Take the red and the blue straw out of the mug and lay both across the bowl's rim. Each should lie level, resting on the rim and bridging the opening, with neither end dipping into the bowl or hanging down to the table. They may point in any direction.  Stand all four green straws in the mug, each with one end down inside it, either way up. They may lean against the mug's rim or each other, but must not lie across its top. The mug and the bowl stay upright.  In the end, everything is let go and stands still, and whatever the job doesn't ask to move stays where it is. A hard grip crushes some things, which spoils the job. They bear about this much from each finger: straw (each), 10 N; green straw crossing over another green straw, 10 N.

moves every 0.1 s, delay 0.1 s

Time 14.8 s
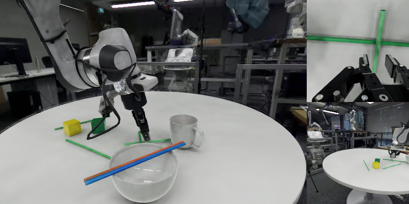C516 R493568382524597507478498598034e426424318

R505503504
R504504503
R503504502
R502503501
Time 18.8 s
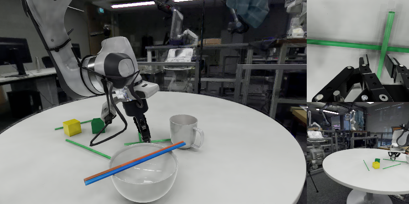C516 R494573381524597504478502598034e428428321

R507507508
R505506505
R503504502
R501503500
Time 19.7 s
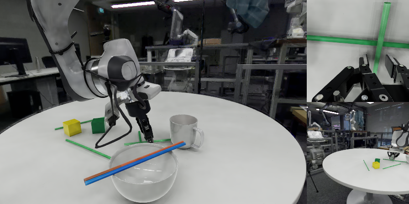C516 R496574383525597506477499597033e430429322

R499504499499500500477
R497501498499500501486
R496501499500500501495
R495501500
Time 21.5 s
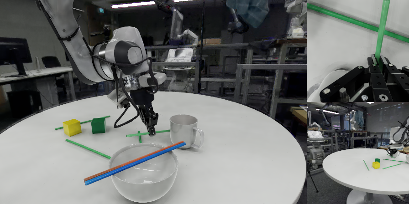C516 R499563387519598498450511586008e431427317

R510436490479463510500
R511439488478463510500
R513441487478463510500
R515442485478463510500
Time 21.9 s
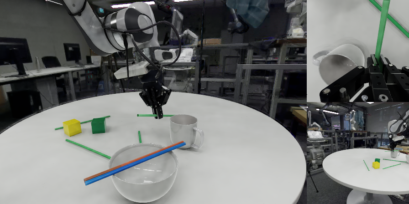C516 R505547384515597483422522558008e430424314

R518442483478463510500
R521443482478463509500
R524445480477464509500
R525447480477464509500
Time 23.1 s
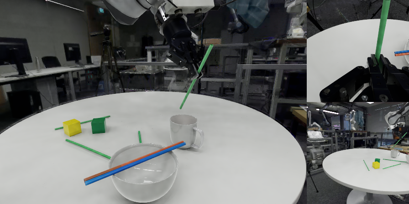C516 R532514366534578448411508454008e433427316

R506493491492492504500
R501492496495495503500
R498490499497497502500
R497488499
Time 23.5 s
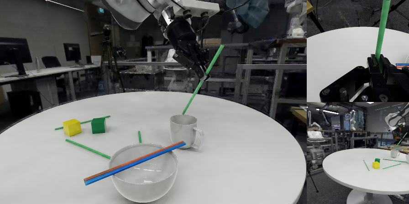C516 R536515364536575445415501447008e434428316

R496487499
R496487499
R495488499
R494491498
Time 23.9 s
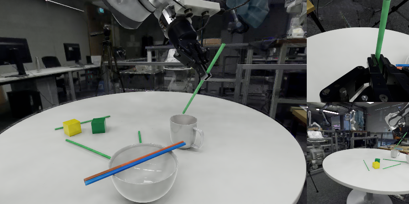C516 R536514364536575445416501445008e434428316

R494493498
R495496498
R496498498
R497501498
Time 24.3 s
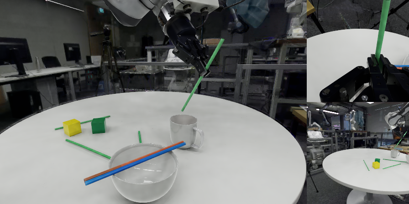C516 R535511364537574444416500445008e434428316

R498502498
R498503498
R498502499
R498502499
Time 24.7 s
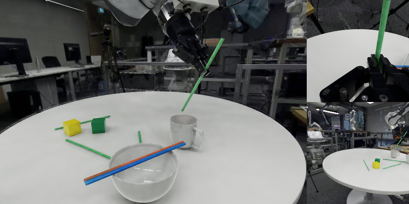C516 R535511364536574444416499445008e434428316

hold
hold
hold
hold
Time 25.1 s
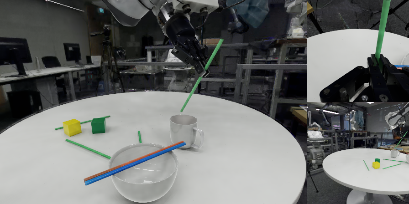C516 R534512363536574444416499445008e433427316

R501501502
R501501502
R501501502
R502501501
R502501501
R501508502
R500515503
R498527505
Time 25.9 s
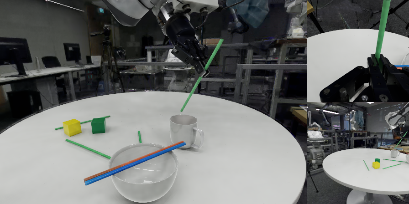C516 R534512363536575444416499445008e433427316

R498537507501501499500
R498545508
R500546508
R502536507
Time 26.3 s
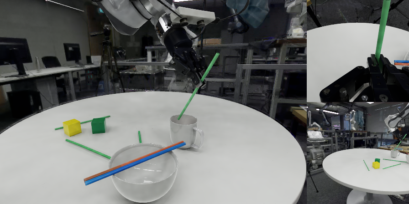C516 R533521365536576445417499445008e434429317

R503530506499501497500
R504524506499501497500
R505521506499501497500
R505519506499501497500
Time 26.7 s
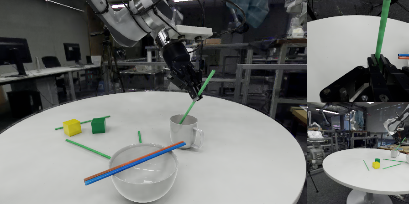C516 R531530366535576445416499446008e436432319

R506516505499500497500
R507514505499500497500
R507513505499500497500
R507513505499500497500
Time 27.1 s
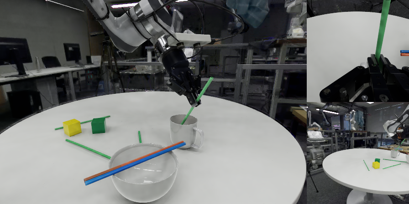C516 R531535366534576445416499446008e437434320

R507513505499500496500
R507512505499500497500
R507509504499500497500
R507506504499500497500
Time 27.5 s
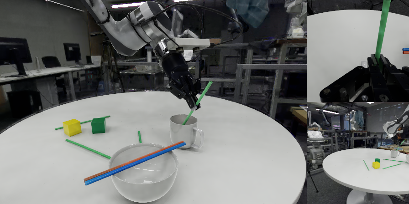C516 R531537367535576445416499446008e438435321

R508504504499500497515
R507503504499500497515
R507503504499500497513
R507503504
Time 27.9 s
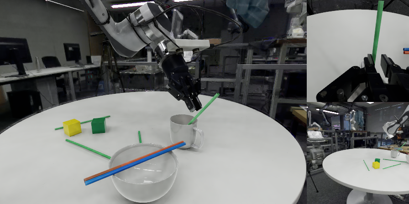C516 R531538367536575444416500446021e438435321

R505503504
R504502503
R502500502
hold
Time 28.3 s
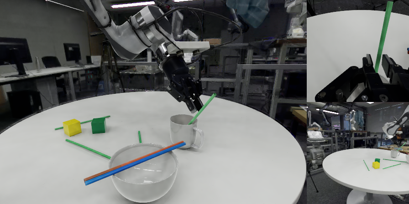C516 R532539367537574444416501446023e439436322

hold
R499498499
R498499498
R498499498
R498499498
R498499498
R498499498
R498499498
R498499499
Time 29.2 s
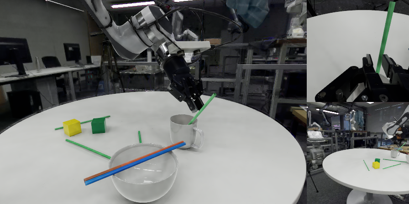C516 R533539368537574444416501446023e439437322

R498500499
hold
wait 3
R497495501502501501510
R494491502504502502510
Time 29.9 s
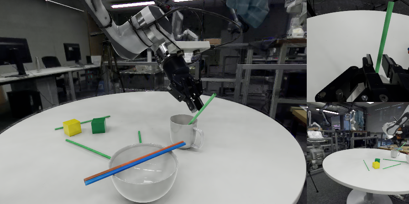C516 R532539368537574444416501446024e439437322

R484488503509505504508
R474486502515508506500
R460493499521512508500
R449502496526514509500
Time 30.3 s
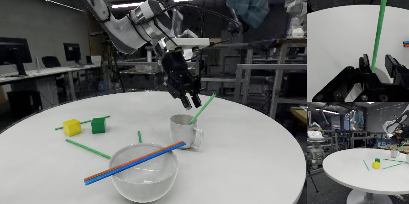C516 R528537370531580448413501450033e438434320

R441516493530516509500
R436525489531517509500
R435535487530517509500
R436540486529517509500
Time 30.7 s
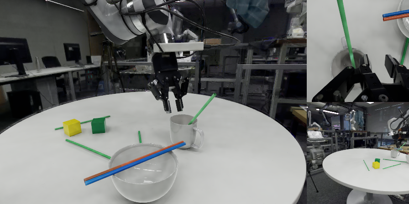C516 R513542370514594468407502464033e434425311

R441546488526516508500
R447549489524515506500
R460547492519512504500
R471544494515510503500
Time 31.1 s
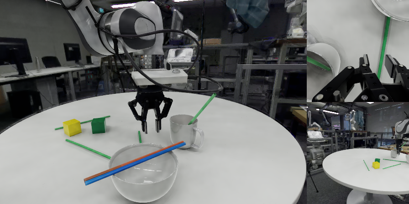C516 R496558368501600491402499479033e432421304

R485533498511507501500
R494526502508505500500
R501515504506504499500
R504507505505503499500
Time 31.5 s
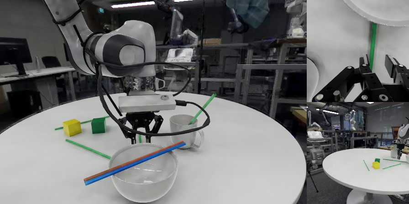C516 R489569366498600500401498484033e435422303

R506501504504503499500
R506499503504503498500
R506498503503503498500
R505498503503502499500
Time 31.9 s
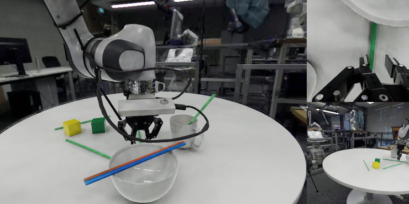C516 R489570366498600501401498484033e436423304

R504499501502502499500
R503500500
hold
hold
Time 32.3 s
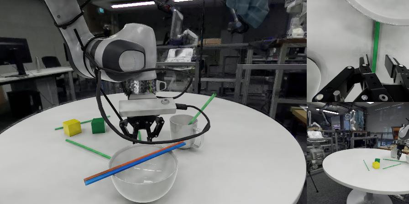C516 R490570367499600503401500486033e436423303

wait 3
R500502500
R500505500
R500508501
R500510501
R501512501
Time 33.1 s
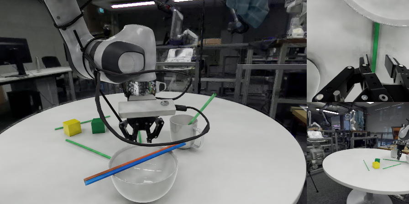C516 R490570367499600503401500486033e436424303

R501511501
R502511501
R502511502
R502508502
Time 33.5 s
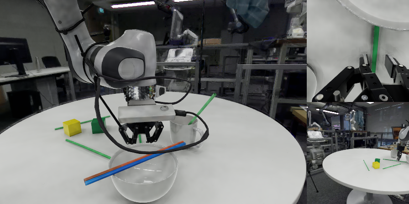C516 R490573367498600504401499487033e438425304

R503505502
R504503502499499499474
R504502502499499499474
R504502501499499499477
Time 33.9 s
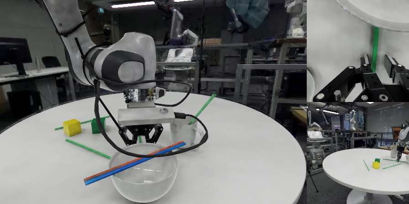C516 R489574367498600504401499487026e438425304

R503502501499499499486
R503502501
R502502501
R502502501
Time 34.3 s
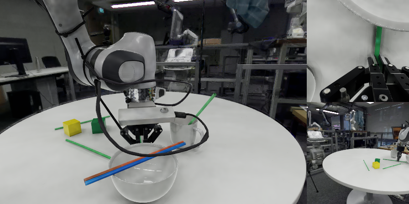C516 R490574367499600504401500486008e438426305

R502502501
R501502501
R501502500
R500502500
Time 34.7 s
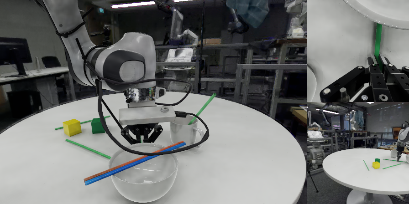C516 R490574367500600504401500486008e438426305

R500502500
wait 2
R500502500
R500502500
R500502500
R500502500
R499502499
R499502499
R498498505499499500500
R497495510
R499486522497496497500
R501476532494493496500
R508462537489490493500
R516449538484488490500
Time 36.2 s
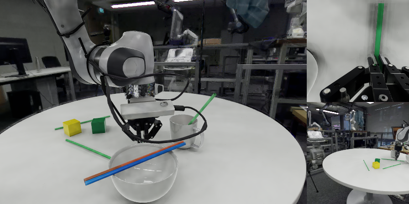C516 R491572374502600501402502481008e437426308

R527438528481487488500
R533430518478487488500
R539424504476487488500
R542421495475488488500
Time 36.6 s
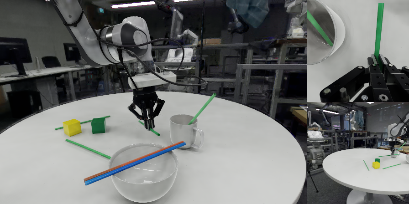C516 R498558383514598483406508466008e433426315

R543422487475488489500
R543423482475489490500
R543425477474489491500
R543427475474490491500
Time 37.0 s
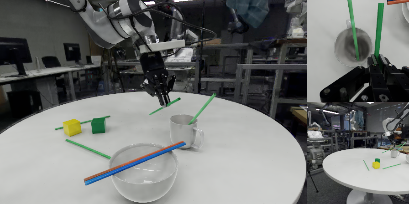C516 R512537381530587462412511454008e429426318

R544433473473490492500
R545439472473491492500
R543454474475492493500
R541466477477494494500
